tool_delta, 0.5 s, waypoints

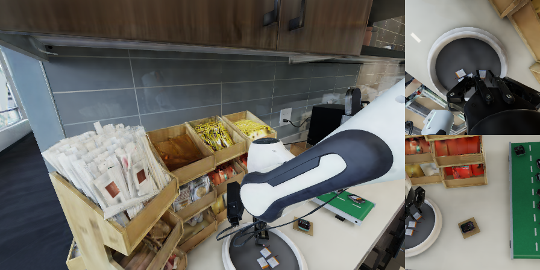R 160 498 397, 0 100 0, 16 0 99, 31. Camera 528, -1 32 95, 100 4 0

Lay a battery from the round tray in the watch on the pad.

R500500503500500501501
